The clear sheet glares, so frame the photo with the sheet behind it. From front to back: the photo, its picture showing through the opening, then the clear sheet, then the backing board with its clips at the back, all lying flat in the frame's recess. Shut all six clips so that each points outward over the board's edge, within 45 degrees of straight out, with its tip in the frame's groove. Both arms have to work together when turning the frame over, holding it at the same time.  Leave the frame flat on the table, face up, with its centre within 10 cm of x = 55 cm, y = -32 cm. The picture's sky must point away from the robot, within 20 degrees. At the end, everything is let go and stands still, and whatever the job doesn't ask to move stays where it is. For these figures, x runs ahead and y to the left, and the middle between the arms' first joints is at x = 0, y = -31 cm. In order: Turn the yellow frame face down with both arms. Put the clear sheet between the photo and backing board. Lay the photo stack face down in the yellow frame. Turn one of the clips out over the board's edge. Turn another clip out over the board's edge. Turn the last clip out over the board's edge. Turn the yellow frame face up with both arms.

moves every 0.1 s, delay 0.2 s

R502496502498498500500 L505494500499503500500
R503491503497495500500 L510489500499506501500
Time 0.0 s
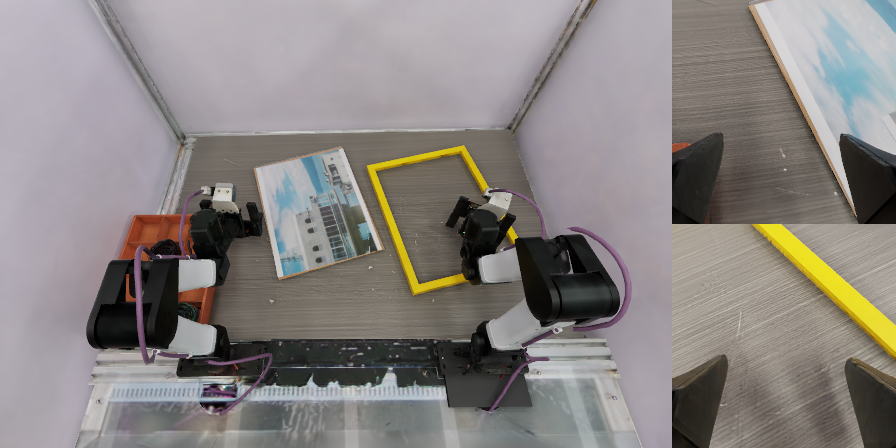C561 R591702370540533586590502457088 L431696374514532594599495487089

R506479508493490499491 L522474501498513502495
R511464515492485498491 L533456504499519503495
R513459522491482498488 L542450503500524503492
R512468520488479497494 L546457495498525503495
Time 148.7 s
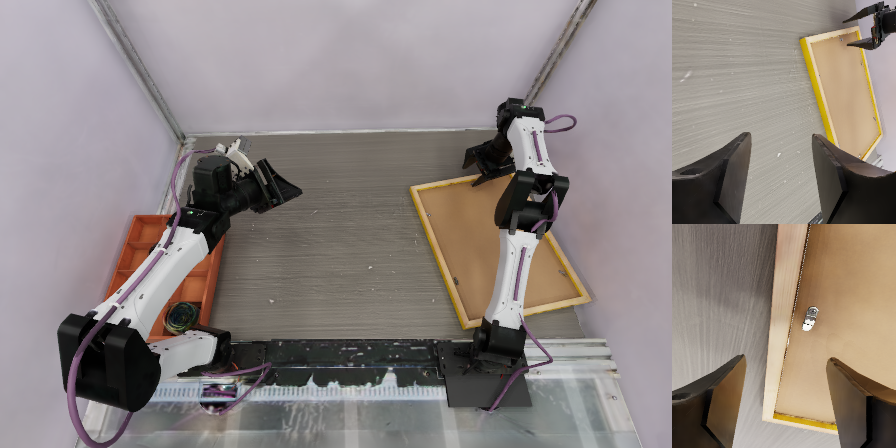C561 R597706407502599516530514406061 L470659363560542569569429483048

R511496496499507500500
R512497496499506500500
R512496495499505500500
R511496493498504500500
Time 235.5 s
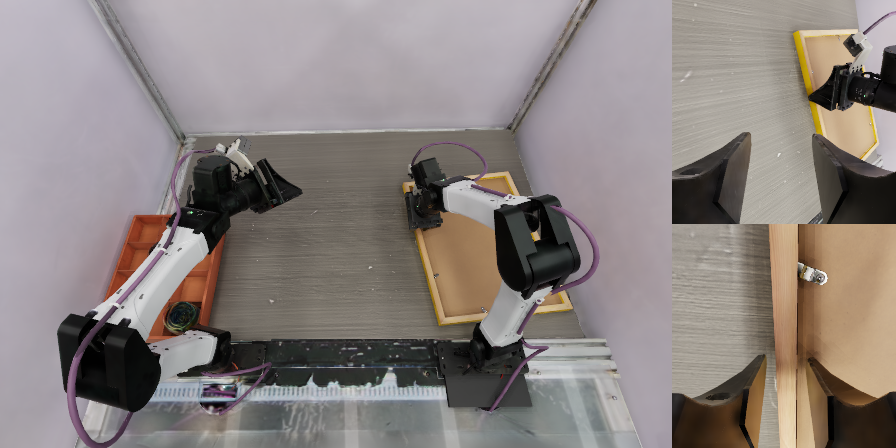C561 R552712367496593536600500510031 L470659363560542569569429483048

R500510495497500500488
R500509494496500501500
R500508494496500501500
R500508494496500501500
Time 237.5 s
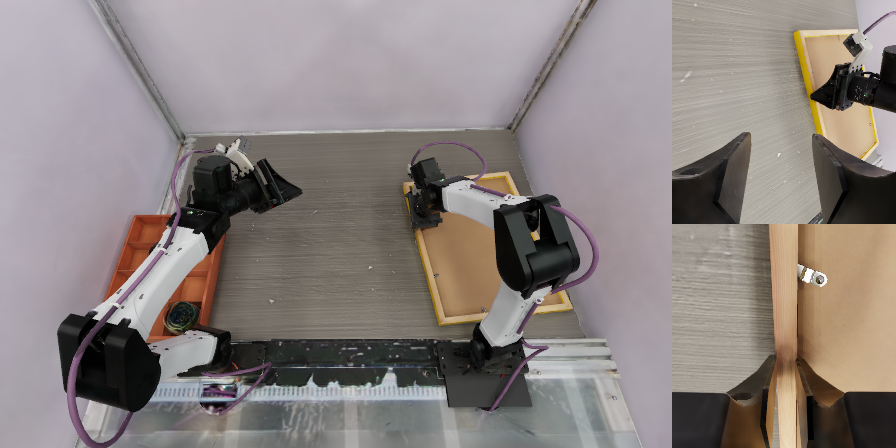C561 R551712367497593536600499510014 L470660363560542569569429483048

R484462511498505513490 L535489513
R483458514499505514490 L535486516502497499500
R482457516500505515490 L535484518502496499505
R482456518500505515490 L535484518502496498505
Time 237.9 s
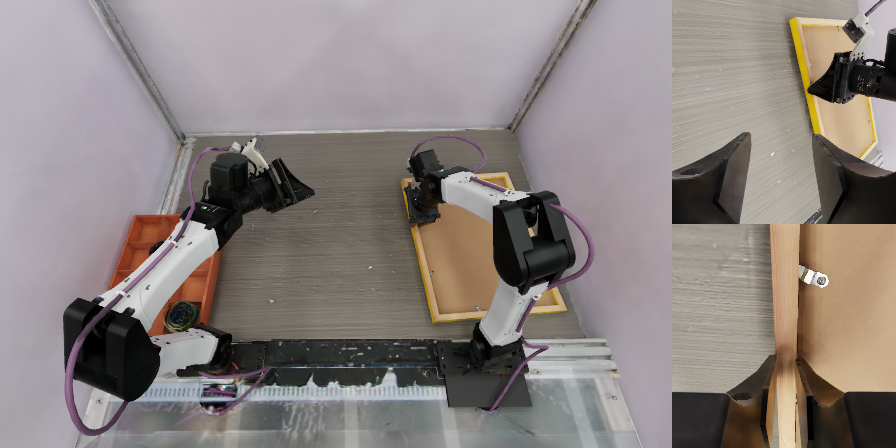C561 R549708369493594532600505508014 L478660363561544566570430483048

R480452520501505517490 L535484518502496498500
R478448523501506519490 L535485517502496498500
R476443523502506521490 L534485516502496498500
R476439522502507523490 L533485516503496498500
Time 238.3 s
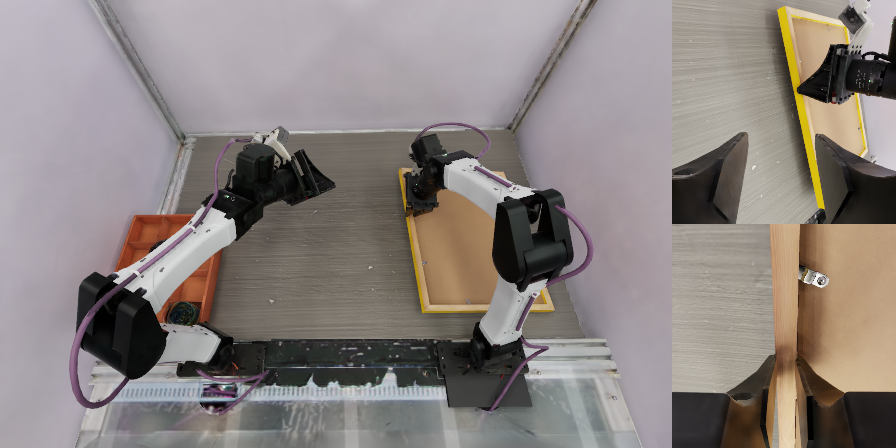C561 R545700373485594531599515503014 L490658367561544566570430482052

R479447516502506520490 L524487514502496499500
R481444513503507521490 L524487514502496499500
R482441511503508523490 L526487513502496499500
R484445509503508522490 L523490511501497499500
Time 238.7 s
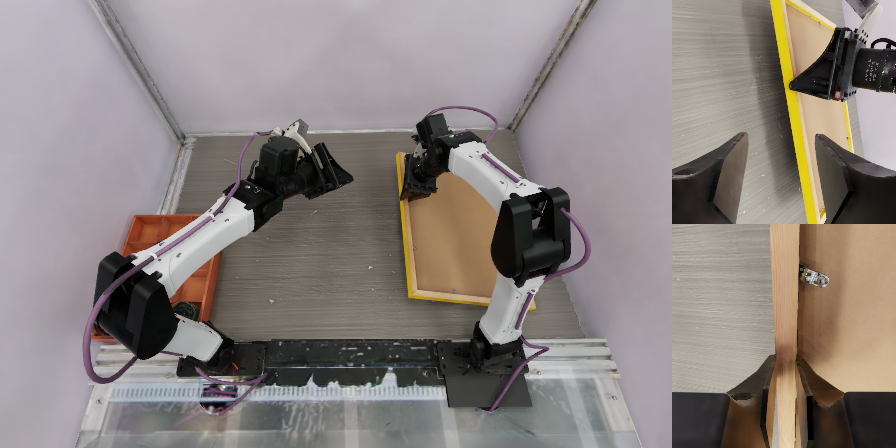C561 R540689379475591533596528497014 L499656370561544566570431482052

R483437509504510525490 L526493509
R482433507504510526490 L524494510
R481433506505509526490 L522493509500497499500
R481429505506509527490 L521494507
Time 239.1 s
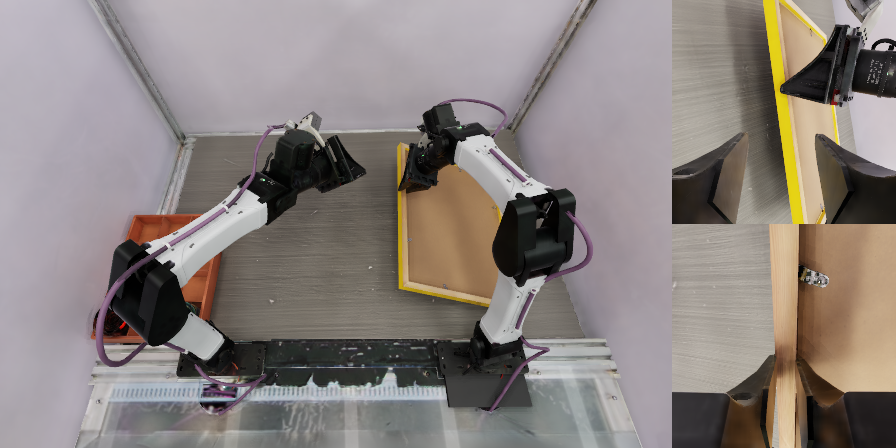C561 R539683382468588535592538491014 L507654372560542567569430482052

R482430502507508526490 L518496506
R482430502508508525490 L517495507
R483431503508507523490 L515496506
R485435503508505521490 L512498504
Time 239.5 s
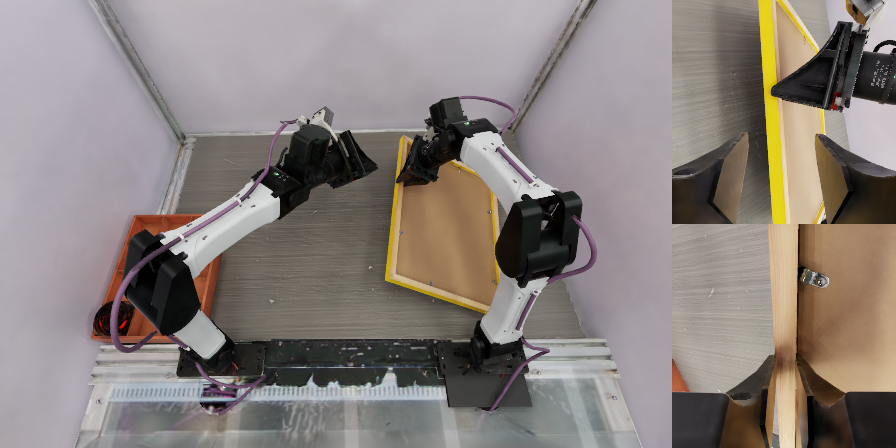C561 R537677383460584538586548483015 L513652374560542568569430481052

R487441502508503518490 L509498503
R489442502509503517490 L508498503
R489440502509503517490 L508498503
R489438502510503518490 L509498504
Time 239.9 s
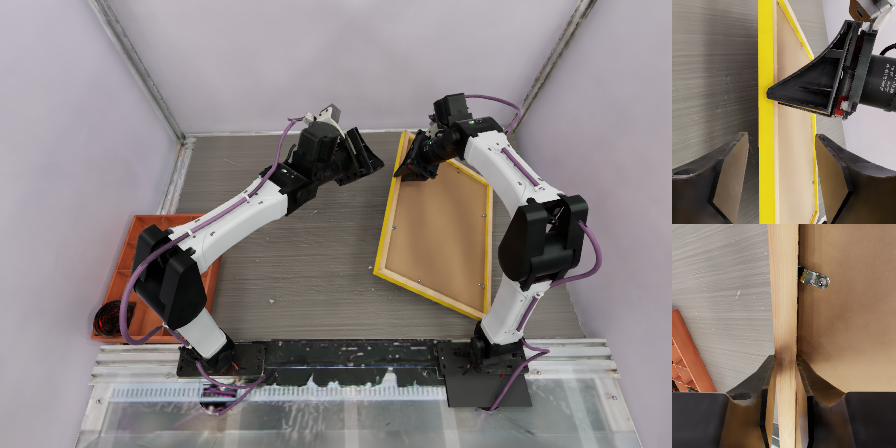C561 R535673384456580541581555479015 L516652375560542568569430482052

R489438502510503518490 L510498503
R489440501510502517490 L509499503
R490444500510501515490 L506499501
R491447499509500514490 L504499501
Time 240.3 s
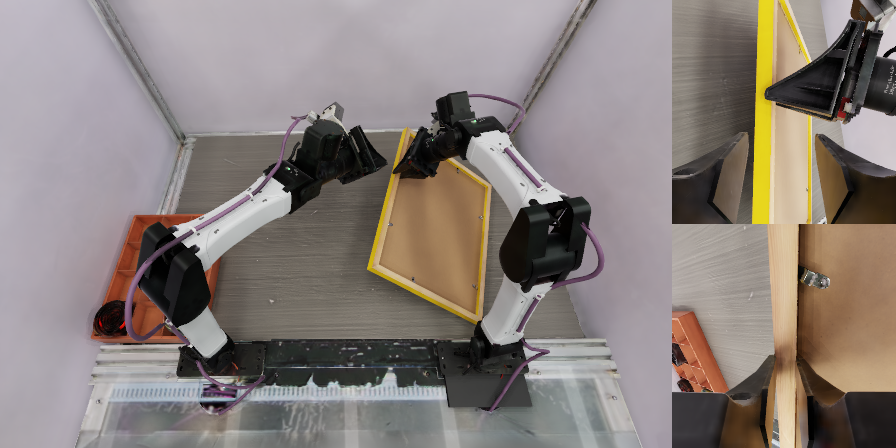C561 R534670385454578543577559476015 L518651376560542568569430482052

R492449499509500513490 L503499501
R492450499509499512490 L503499501
R492450499509499512490 L503498501
R492452499509499511490 L503498501
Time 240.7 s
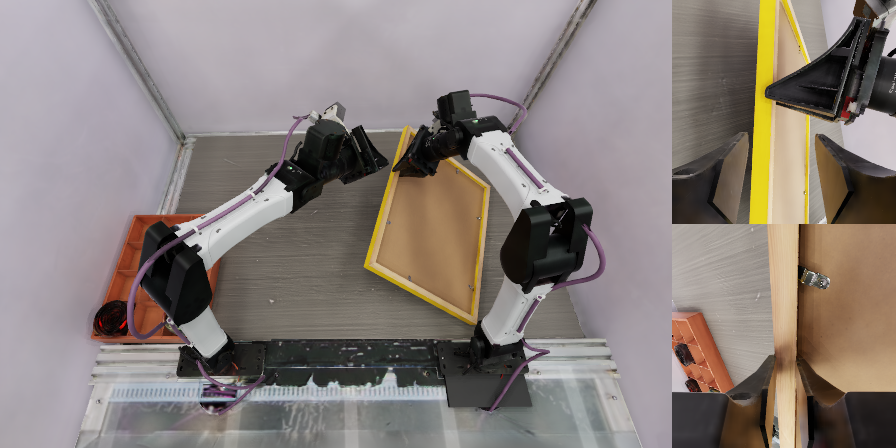C561 R533669385453577543576561475015 L519651376560542568569430482052

R493459499509498509490 L502500500
R495472500507498505490
R498487501505498502490
R500499504503499499490
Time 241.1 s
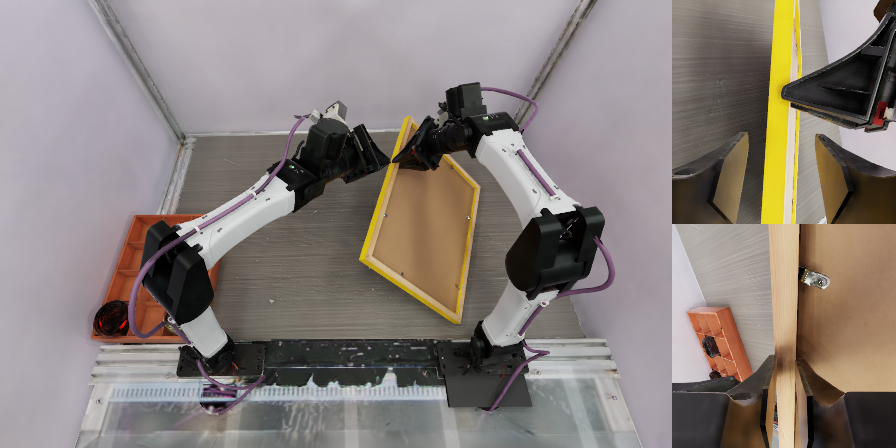C561 R532658384446570547569569478014 L520651376559542569569430483052

R502506505502499497490
R502506505502500497490
R502506505502500497490
R502506505
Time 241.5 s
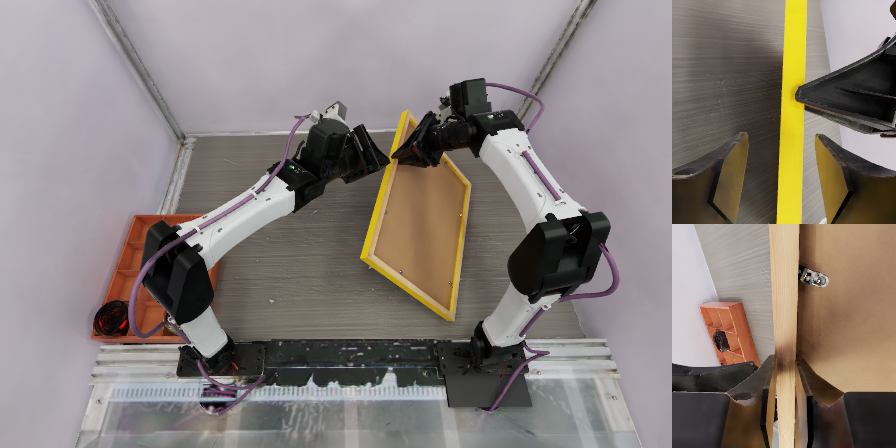C561 R531655384444567548567571480014 L520651376559542569569430483052

R502506505
R502506505
R502506504
R502506504
R502506503
R501506502
R501506501
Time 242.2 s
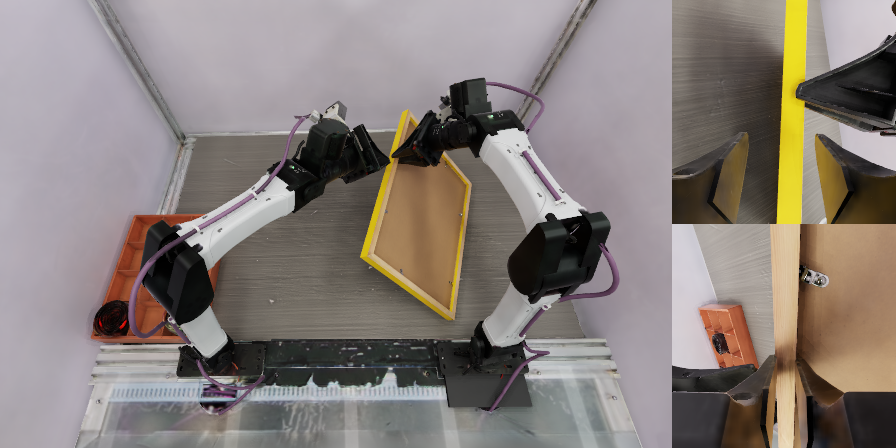C561 R531655384444567549568571480014 L520651376559542569569430483052

R500506500
R500506500
R500506499
R500505499
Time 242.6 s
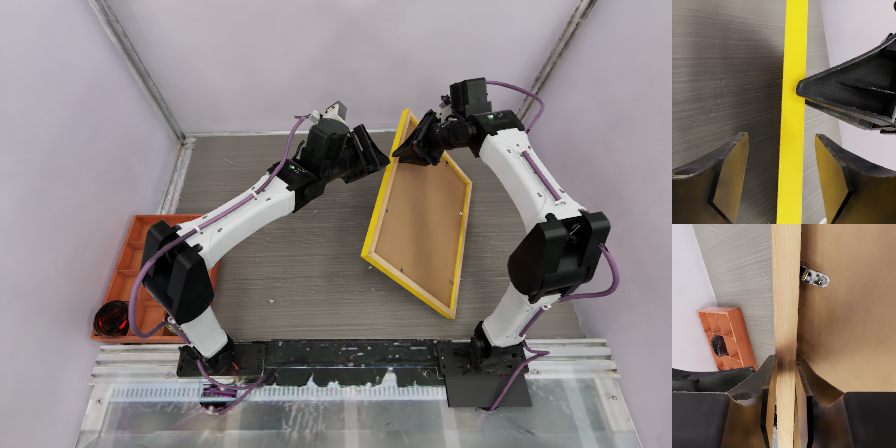C561 R531655385445567550568571481014 L520651376559542569569430483052

R500504498
R500503498
R500503498
R500503498
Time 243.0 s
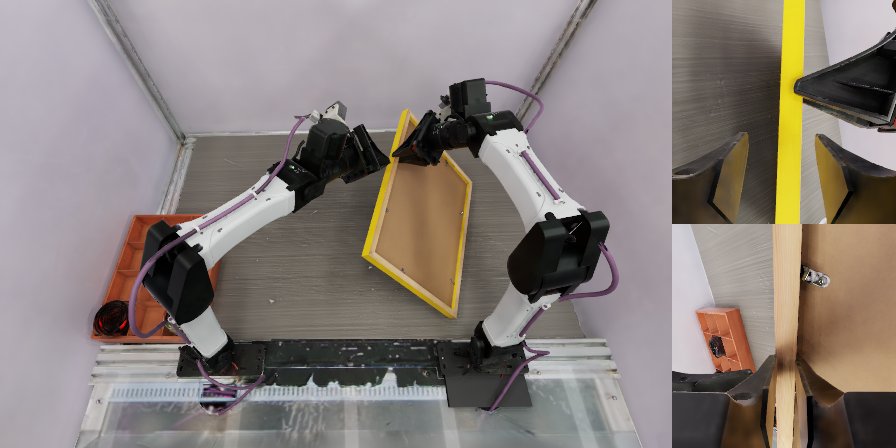C561 R531655385445567551569570481014 L520651376559542569569430483052

R500503498
R500503498
R500503498
R500502498
R500502498
R500502498
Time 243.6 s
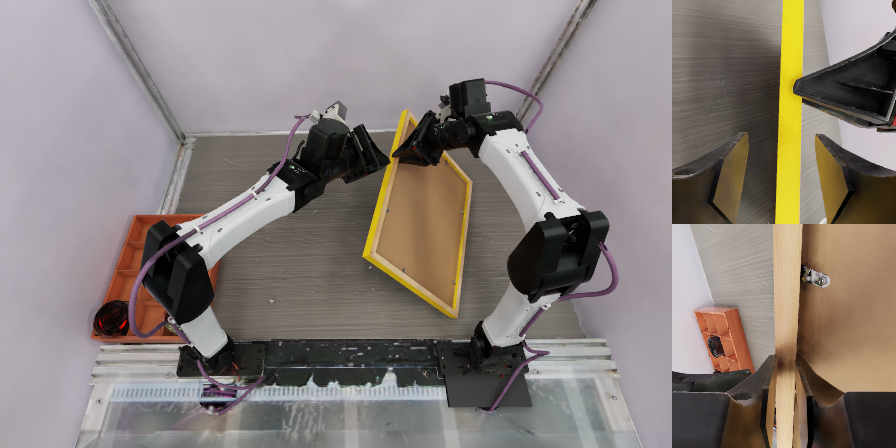C561 R532656385445567550569570482014 L520651376559542569569430483052

R500502498
R500502498
R500502498
R500501498
R500501498
R500501498
R500501498
R500501498 L502500500
R500501498 L504502499
R500501498 L510505498
R500501498 L514507497
R500501498 L517510497
R500501498 L516510499
L511506501
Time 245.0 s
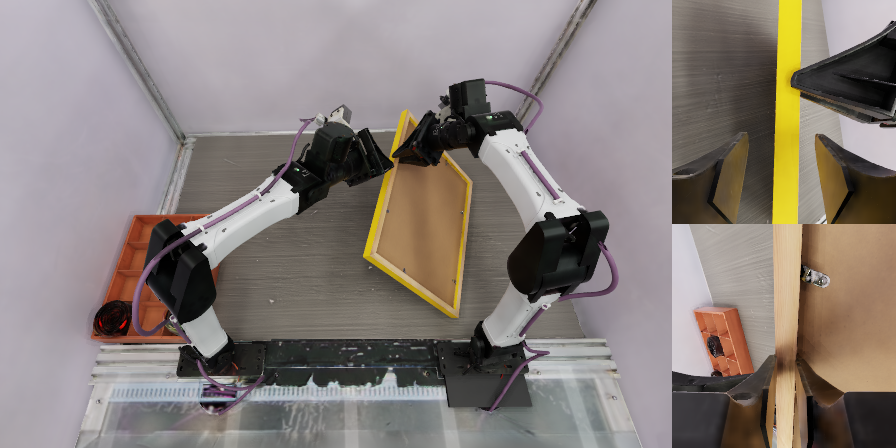C561 R532656385445567550569570482014 L522653375560543567570430483052

L508505503502497499500
L506503504502497499500
L506503503502498499500
L507504503
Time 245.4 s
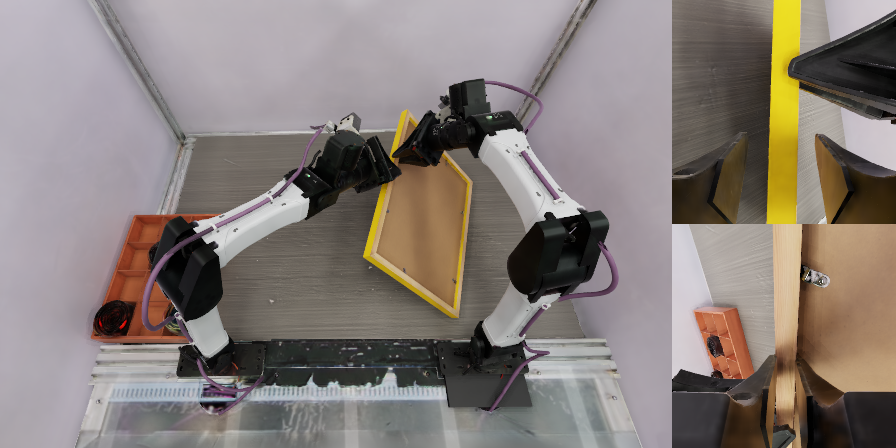C561 R532656385445567550569570482014 L527657373560544567570430483052

L506503502
L505503503502498500495
L505503502502498500495
L504502503502498499500
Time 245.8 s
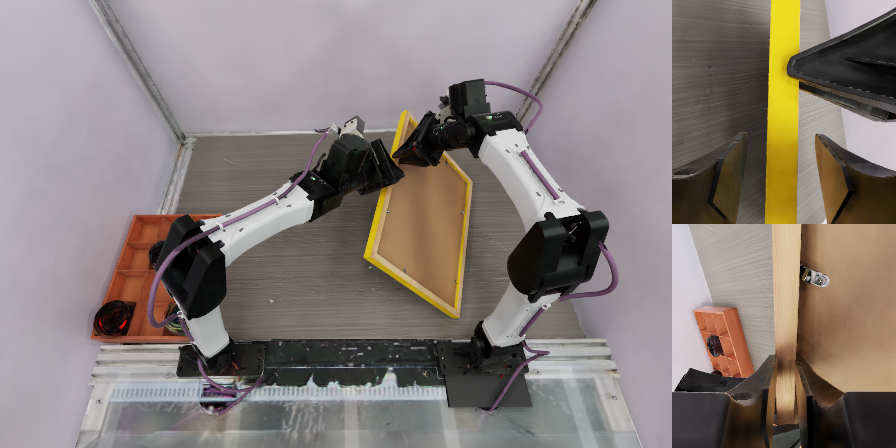C561 R532656385445567550569570482014 L529659373560544567570430483052

L503501503502498499491
L501499504502498499491
L500497504502498499477
L500497504502498500482
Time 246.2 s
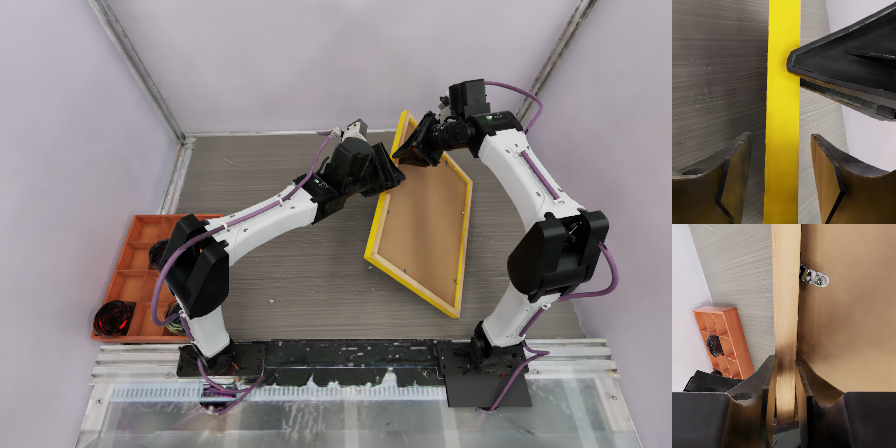C561 R532656385445567550569570482014 L530660372560544567570431483043

L499498503501498500487
L500498503
L500498502
L500498502
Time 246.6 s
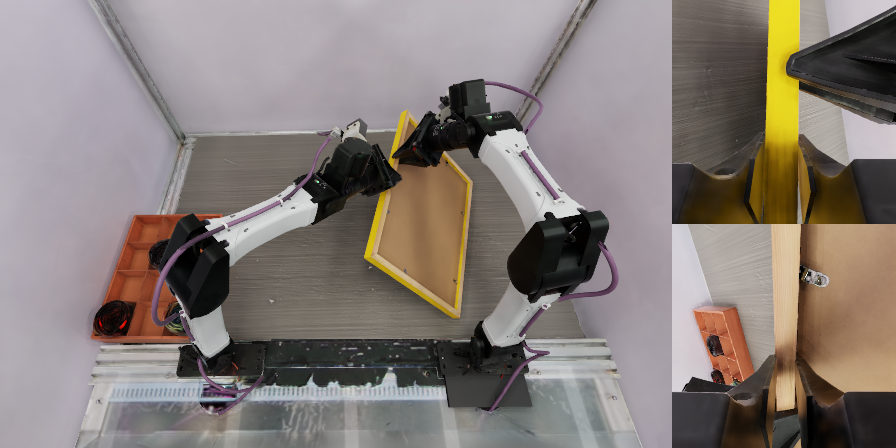C561 R532656385445567550569570482014 L530660373559543568570430483023

L500498502
L499498502500499500486
L500498501500499500486
L499499502500499500489
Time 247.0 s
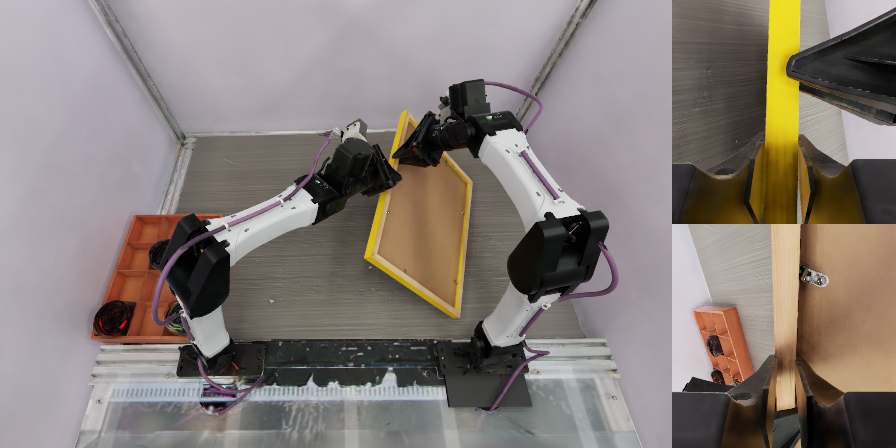C561 R532656385445567550569570481014 L530660373559543568570430483022

L499499502500499500489
L499499501500500500489
L499499501
L499499501
L499499501
L499499501
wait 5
R498496501500501503490 L498495501501501502490
R497492502501502505490 L496491502502502504490
R494483502503505510490 L493482502504505509490
R492474502504507514490 L488474502506508514490
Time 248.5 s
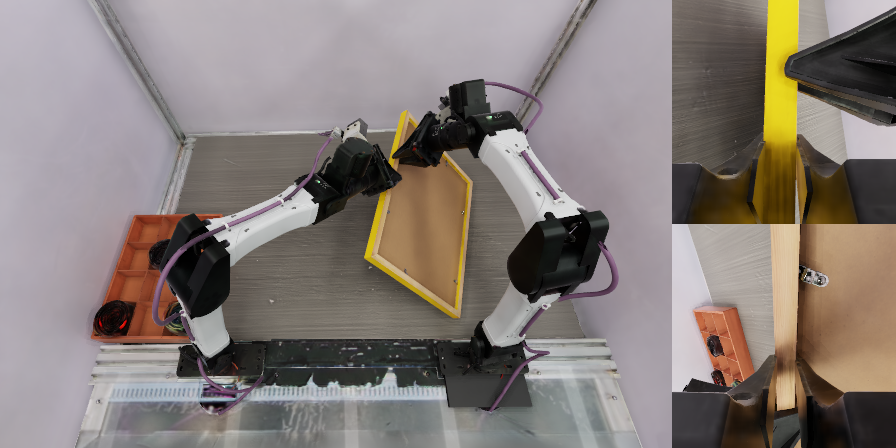C561 R532656385445567550569570481014 L530660373559543568570430483021

R490467500506509518490 L485467500507511517490
R489464498506510520490 L483464498509513519490
R489465496507511520490 L483465497509514519490
R489467496507511520490 L483467497510514519490
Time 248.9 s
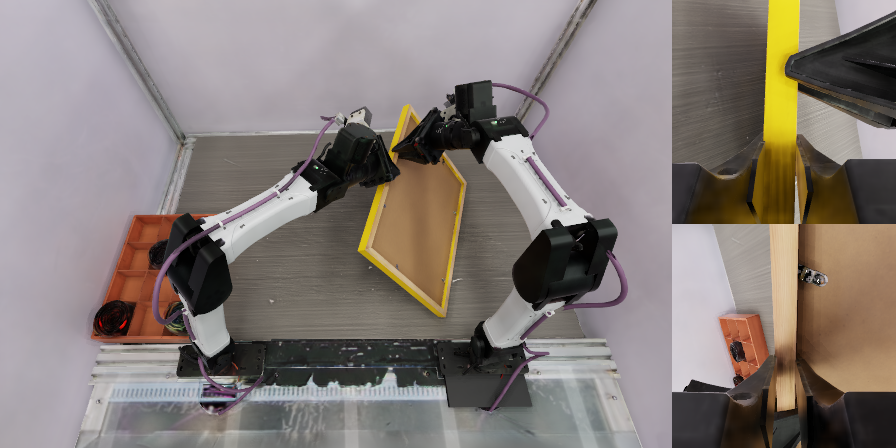C561 R531650386442559557559578480014 L528654374558549566576439478021

R489469497507512520490 L483469498511514518490
R488471498508512519490 L482471498512514518490
R487473499509512519490 L481473499513514518490
R487474499510512519490 L481474500514515517490
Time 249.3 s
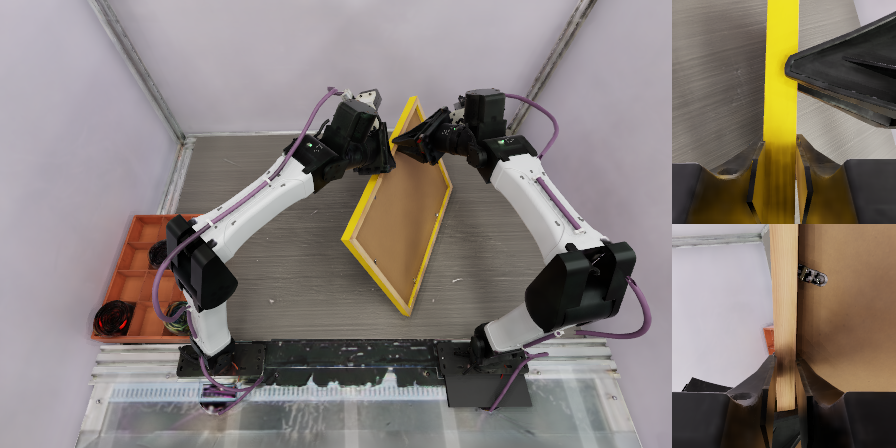C561 R529642384440544567542588480014 L525646373556555562582455465021

R487477499510512519490 L482476500514515517490
R487478500511513518490 L482477500515515517490
R487480500512513518490 L483479501516515516490
R488482500513513518490 L484481501517516516490
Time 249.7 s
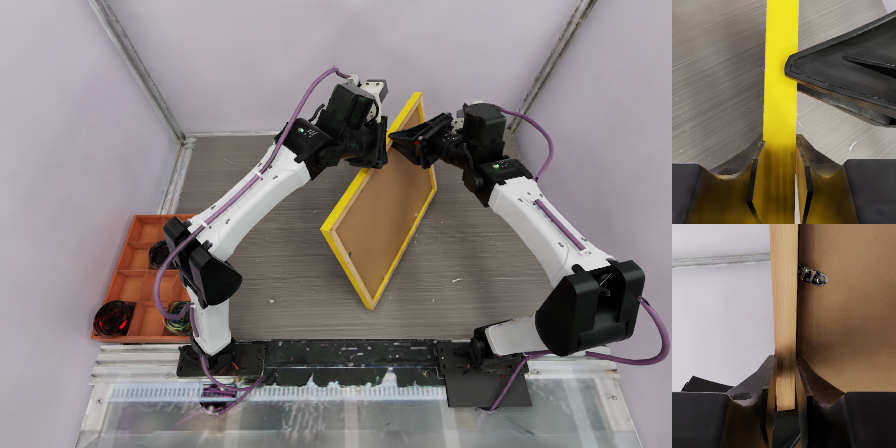C561 R526637382442528576525596484015 L520641372555559560583471452021

R489484500513513518490 L485484501517516516490
R489486498514513518490 L486485500518516516490
R491488496515513517490 L487487497519516516490
R491490493515512517490 L488489495519516517490
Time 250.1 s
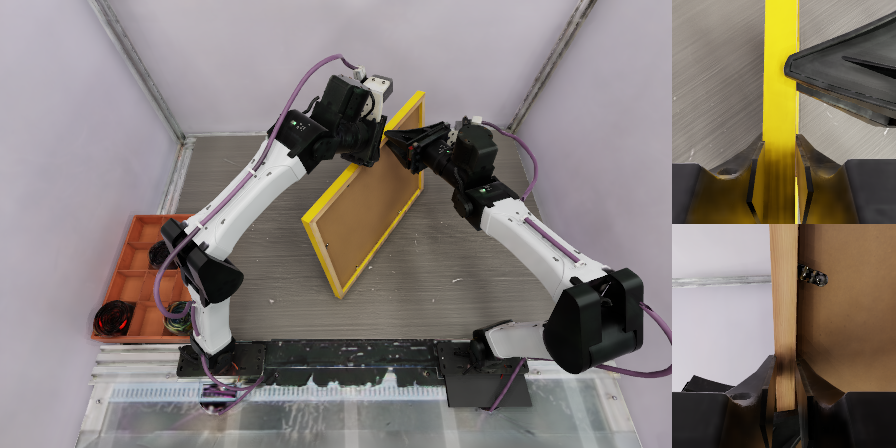C561 R524635382449511585509599493015 L516639373553560559580488441021

R492493490516511517490 L487493493520516517490
R493496489516510516490 L489495492520515517490
R495496492513508512490 L492496494517512513490
R495498495511507510490 L493498496515511512490
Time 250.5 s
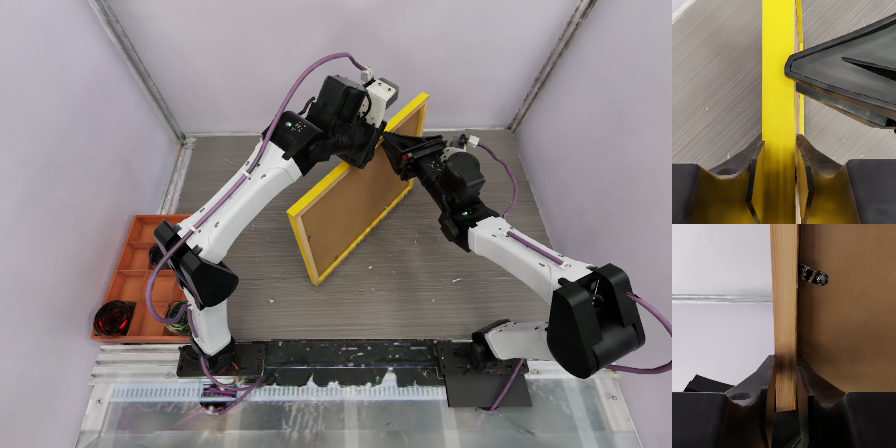C561 R522634379459492591494600506015 L513638372553559560572505431021

R496500496510507508490 L495500497514510511490
R496502495511507508490 L494502495514510511490
R496502495509506506490 L495502495512509510490
R496503496508505505490 L495503495511509510490
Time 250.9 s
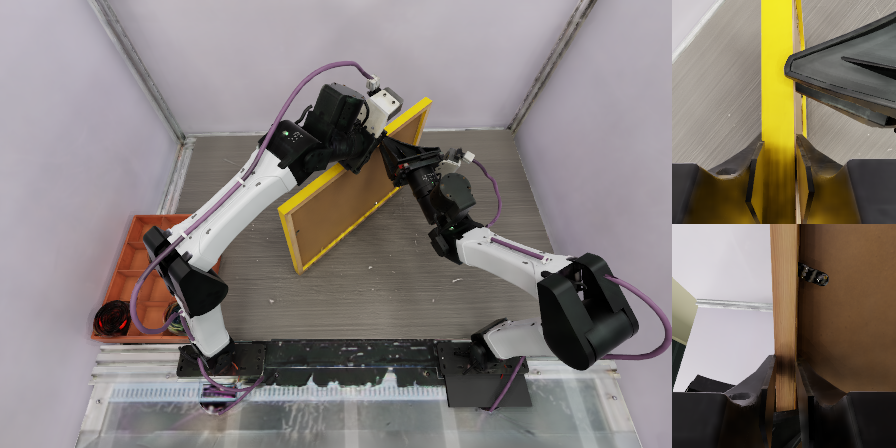C561 R521634378467480592485598516015 L512637371553557562566518427022

R497504496507505504490 L496504495510508510490
R497503497505504503490 L497504495508507508490
R497503497504503502490 L497503495506506507490
R497502498502502500490 L497503495504505505490
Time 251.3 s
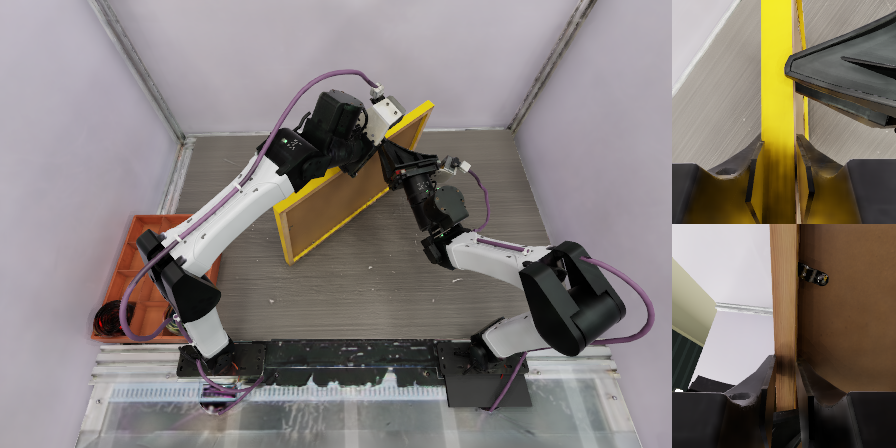C561 R521635376472471592480595524015 L511638371553555564561527426022

R497502499 L497503495504504504490
R497502499 L497503495503504504490
R497501499 L497502496503503504490
R498501500 L498502496501503504490
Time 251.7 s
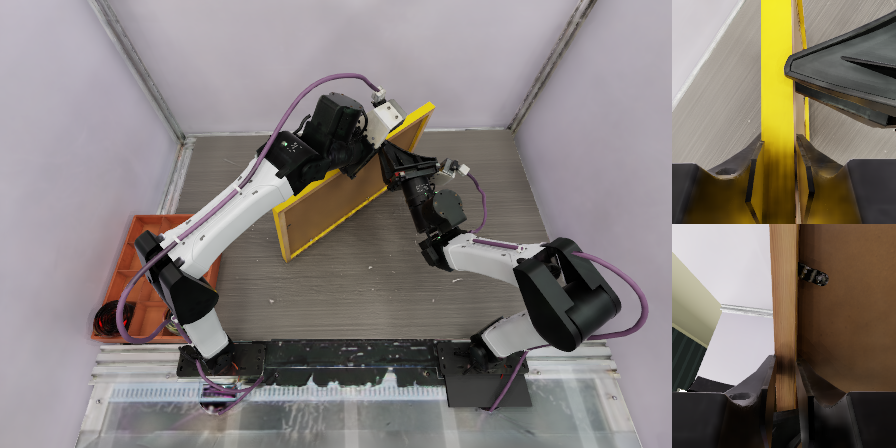C561 R521635376473470592479594525015 L511638371554554565559530425022

L499502496501502503490
L500501496
L500501496
L501500496
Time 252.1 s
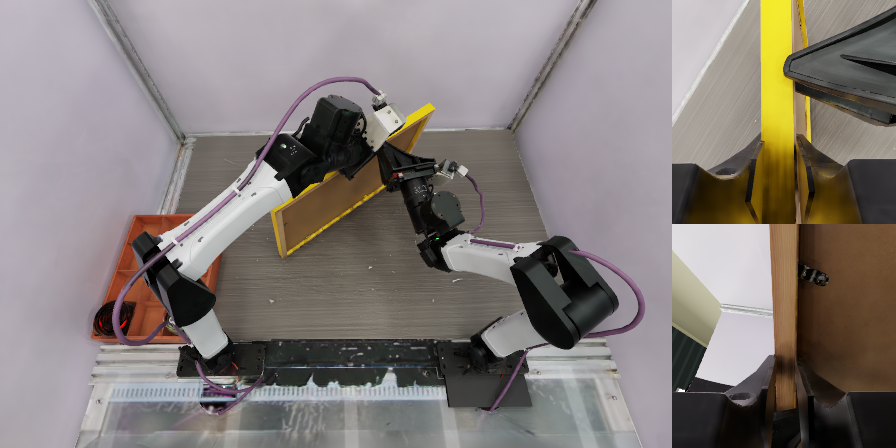C561 R520635376474469591479594526015 L510638371553554565557534425022

L502500496
L502500496
L502500496
L501500497
L501500497
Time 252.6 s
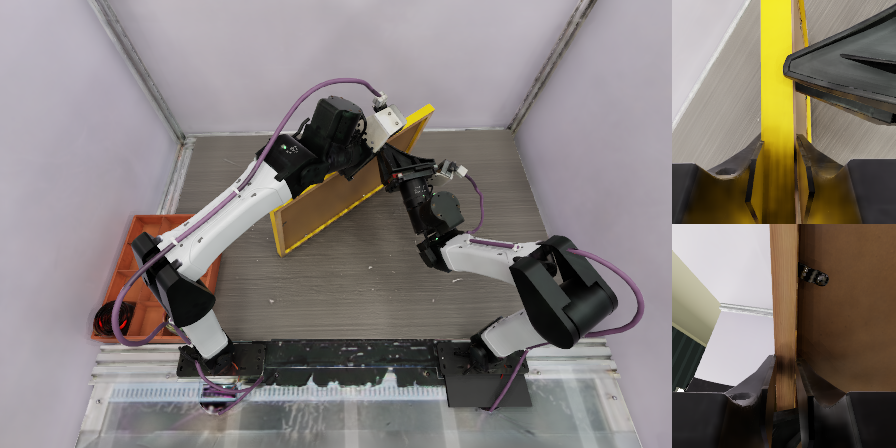C561 R520635376474469591479594526015 L510639371552554566557535426022

L501500497
L501500497
L501500497
L501500497
L501500498
L501500497
L501500498
L501500498
L501500498
R500499500500500500520 L501500498
R500499500500500500520 L501500498
R500499500500500500518 L501500498
R499502501 L502499499
R499502501 L502499499
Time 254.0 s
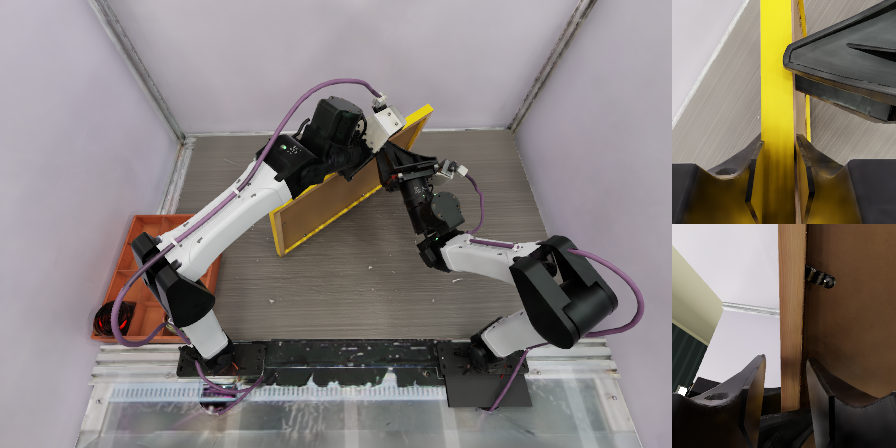C561 R520635376474468591479594527032 L509639371552555566557535426022

R499502501 L503499499
R500502501 L503499499
R501504496 L502499499
R503506490 L502499499
R508510479 L502499499
R512514467 L502499500
R524512466498501496500 L499498504
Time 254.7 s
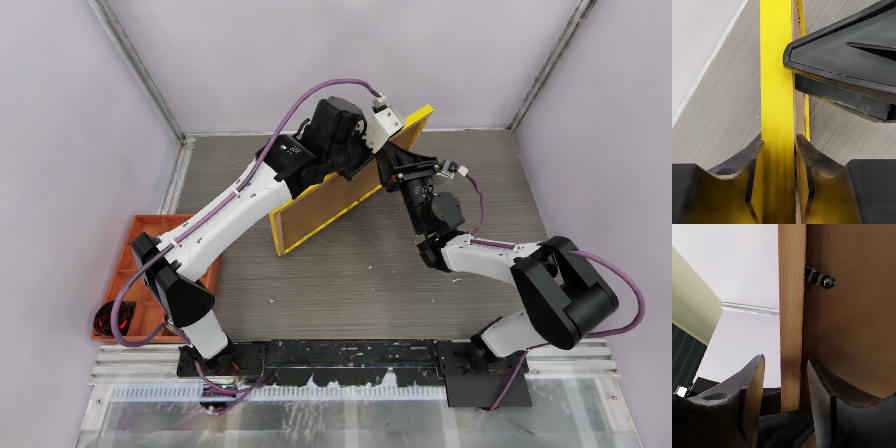C561 R520635375473469591480594526033 L510639370552555565556535425022

R536505470498502493500 L494496511503497500490
R531500481499502494500 L492493515504495500490
R536502490496502491500 L493494514505496500490
R534511496493500487500 L493495513506497501490
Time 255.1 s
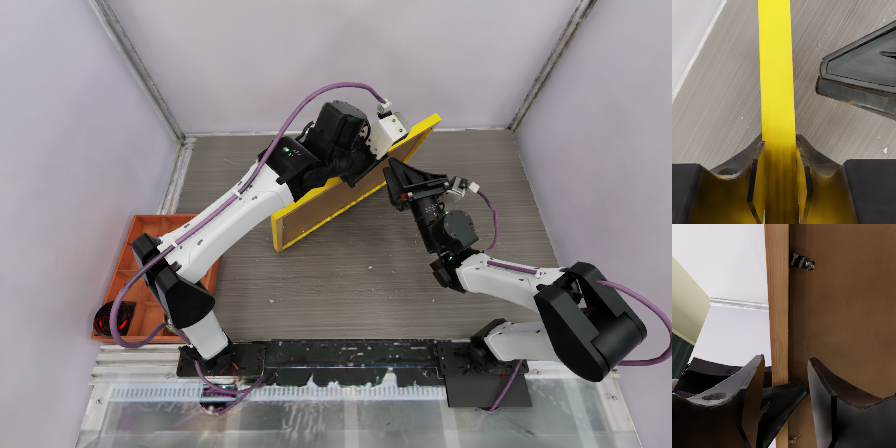C561 R527639366473473592484596523033 L512640366556557560553531421021

R539519498489499484500 L493496512506498501490
R541518496489499484500 L493499512509500503490
R537521495488497483500 L492502511512503505490
R533521496487496483500 L491504510514504507490
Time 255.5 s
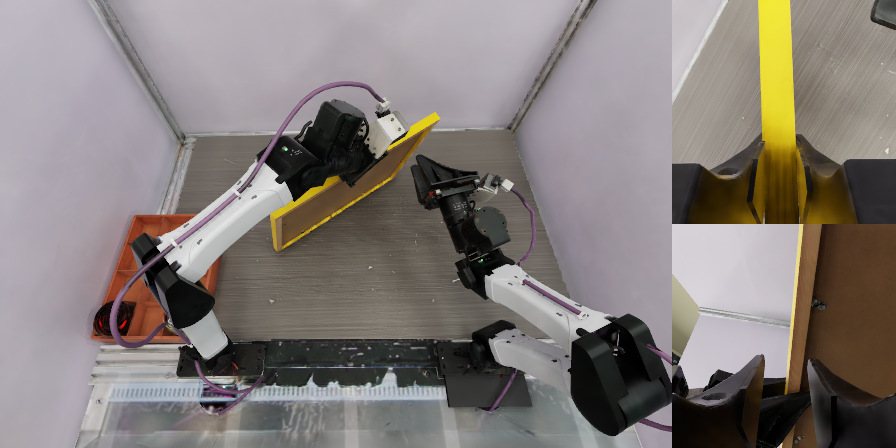C561 R541637365476479595495598520033 L511640367556557560553531421021

R534516496488496483500 L492508510515505508490
R534507495490495483500 L493511511516505508490
R534503494492495484500 L494512511516505508490
R534503494492495484500 L495514511516506508490
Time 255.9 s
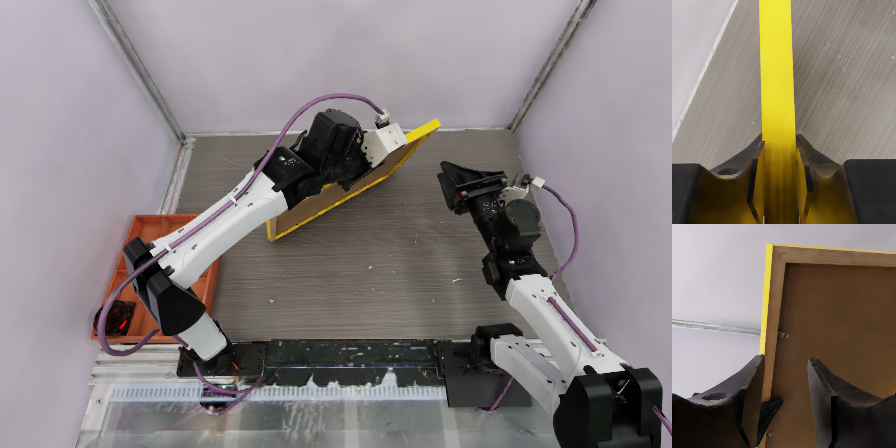C561 R555643365476497597512599506033 L510643367558554561546540421021

R534504493492495484500 L496515511516506508490
R533503494492495484500 L497516510516506507490
R535503495492495483500 L497517509516506507490
R536506496491495483500 L498518508516506506490
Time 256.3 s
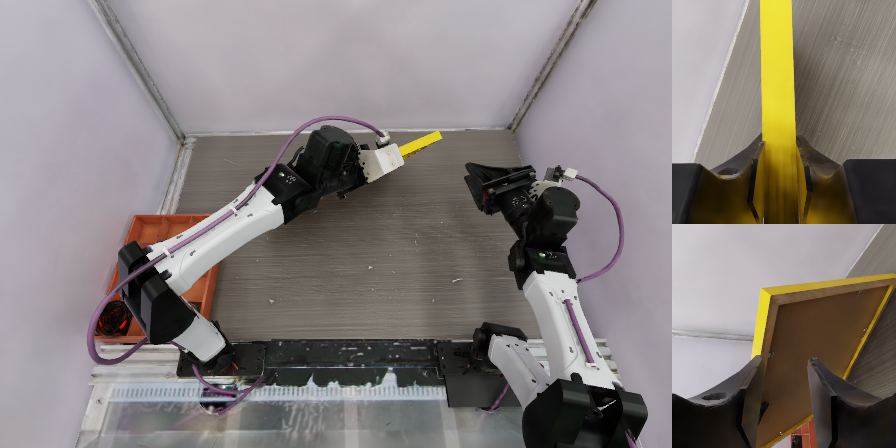C561 R569644364478510597526596496033 L509648367560550562536552423020

R536507496492495483500 L499517508515506505490
R533507496493496485500 L500521507517508505490
R529505497494496486500 L500525507518509505490
R518503498497496489500 L500530506520510505490
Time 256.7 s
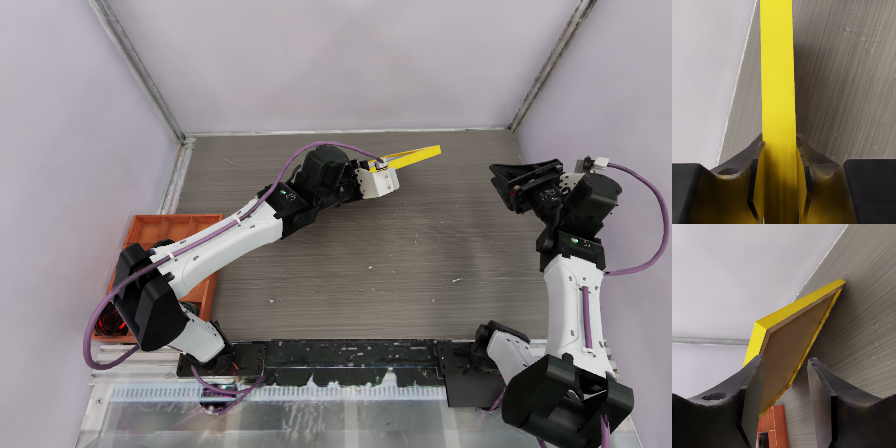C561 R583645363481523595540590486033 L508655367562547564527564428020

R509500499499496493500 L502531506521511504490
R502498499501496496500 L503534504521512503490
R501495500502497497500 L505536503521513502490
R503493502503499498500 L507539502521513501490
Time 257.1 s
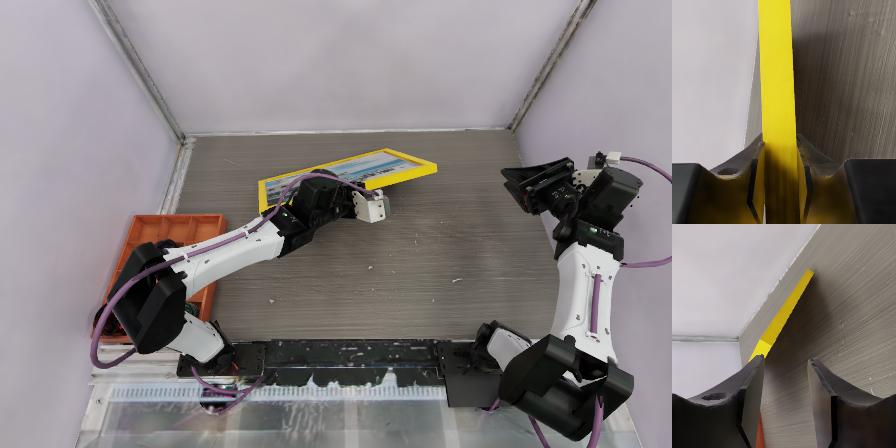C561 R588648362481531593548585481033 L506666368565540565514577438021

R503492503504499498500 L510542502521514501490
R503492503504500499500 L511531501516511500490
R503493503503500499500 L511531498516512499490
R502493503503500499500 L510531496515512499490
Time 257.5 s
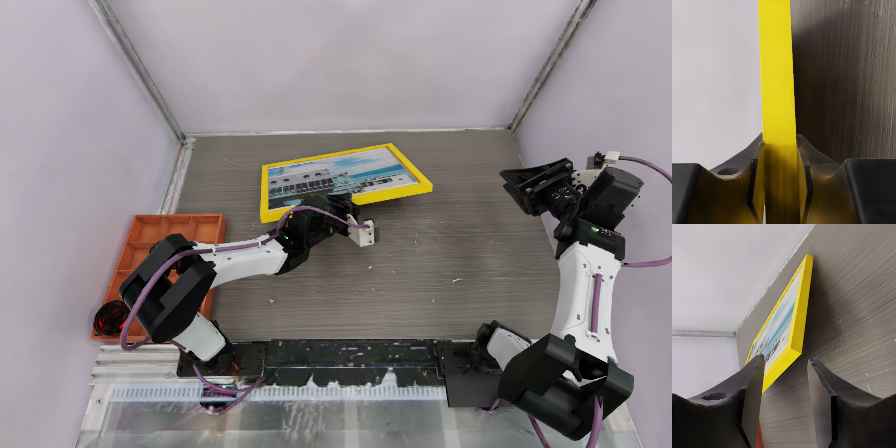C561 R588648362480532593549585482033 L505679369570531565505588452021

R501495502 L510529494514511499490
R501497501 L510527493513511499490
L510523492511511498490
L508521492509510498490
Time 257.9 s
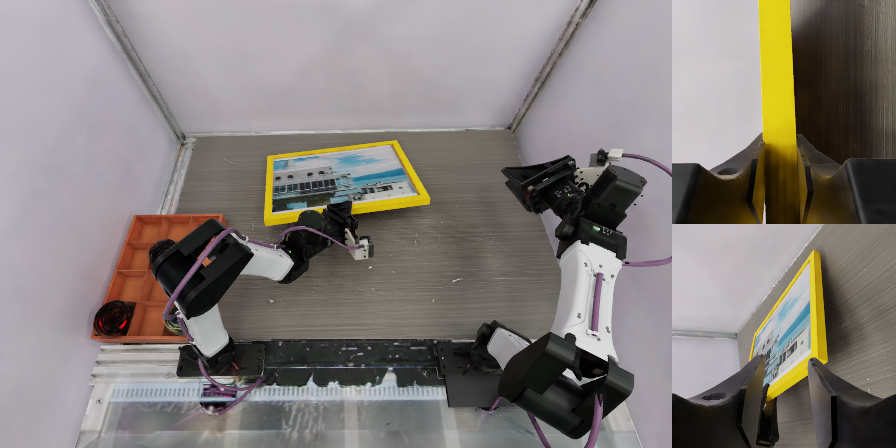C561 R589646363480529593550585484033 L505689369573524564501593464021

L509518492508510498490
L509515490507509498490
L509511491505508498490
L508510490504508499490
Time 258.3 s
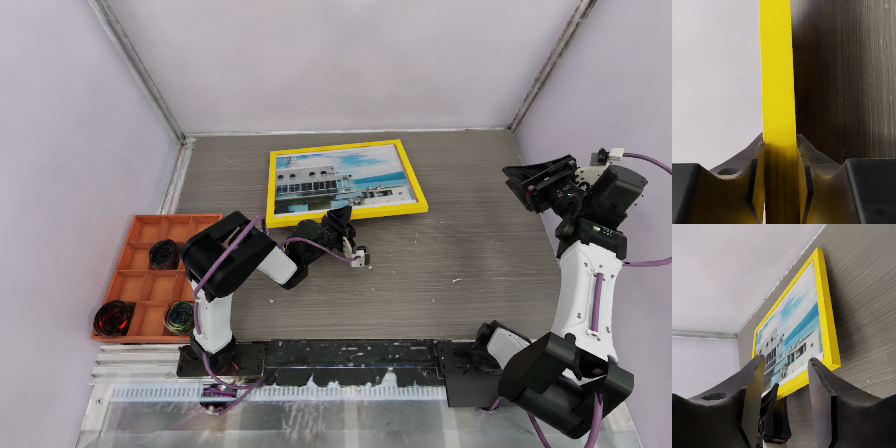C561 R589646363480529594551585485033 L505695370576519562499596472021

L508509490504508499490
L508510490504508499490
L508512490504508499490
L508511490504508499490
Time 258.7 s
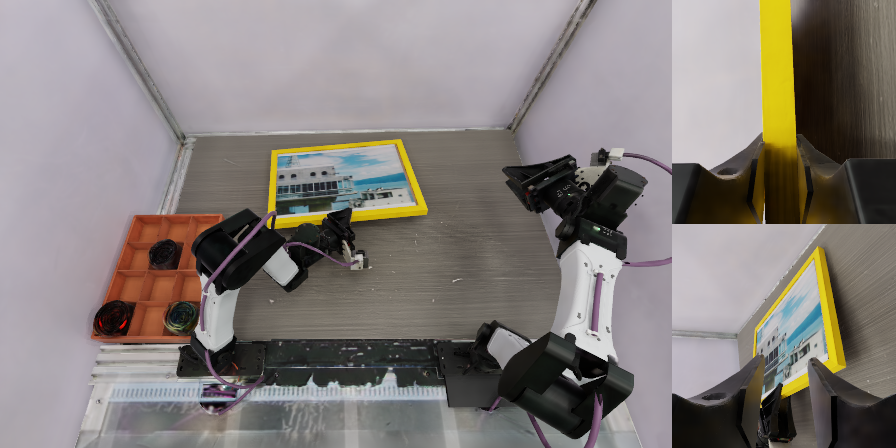C561 R589646363480529594551585485033 L506698370577516562499597475021

L508508490503508499490
L508505490502507499490
L508503490501507499490
L508503490500506499490
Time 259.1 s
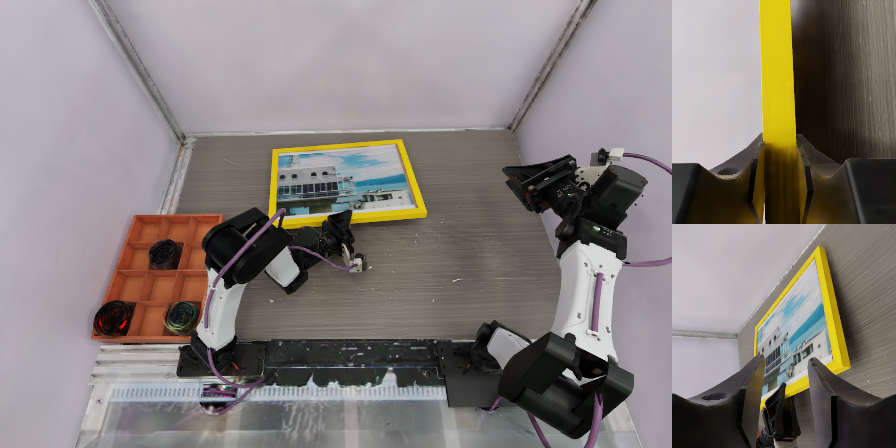C561 R589646363480529594551585485033 L506700370578515561499598478021

L508503490500506499490
L507503490500506499490
L506503491500505499490
L505503493500504499490
